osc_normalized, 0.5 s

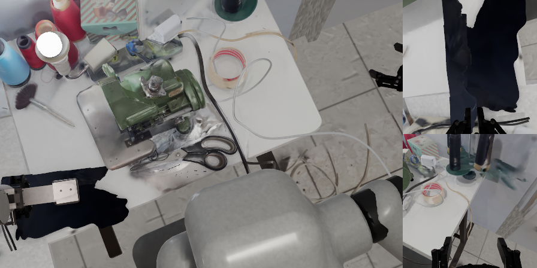R 261 -439 247, 76 30 -58, 39 -92 3, 70. L 323 345 97, 17 -11 -98, -95 25 -19, 10. Camera 7 76 1333, 23 -10 -97, -39 -92 0

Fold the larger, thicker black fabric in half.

[0.000, 0.000, 0.000, 0.000, 0.000, 0.000, -1.00, -0.223, 0.062, -0.210, 0.001, -0.003, -0.004, 1.00]
